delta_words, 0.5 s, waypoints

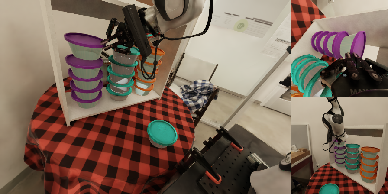R -126 140 493, -80 58 12, -58 -81 9, 11. Camera 494, 13 56 82, 97 -24 0

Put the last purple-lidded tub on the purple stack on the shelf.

R left 10 down 26 away 5 cw 2 tipright 1 close 11
